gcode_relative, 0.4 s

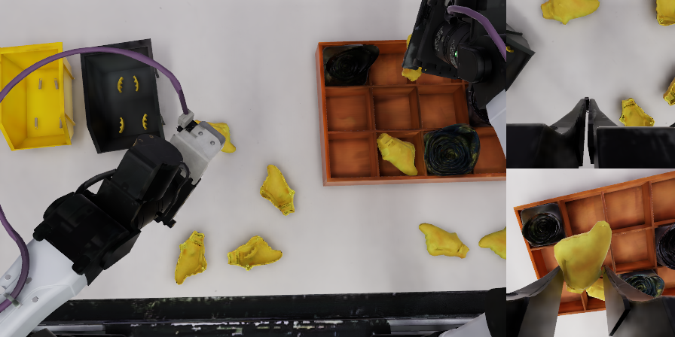R 461 -265 194, 57 -4 -82, -18 -98 -7, 43. L 271 111 128, 45 -30 -84, -63 -77 -6, 4. Camera 155 -8 863, 19 0 -98, 0 -100 0

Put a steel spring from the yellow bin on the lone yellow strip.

T1 G91 G1 X24.1 Y-40.2 Z-4.7 A0.1 B0.7 C-6.8 S0.0
T2 G91 G1 X-33.5 Y-46.3 Z-3.4 A-0.4 B2.0 C-6.5 S0.0
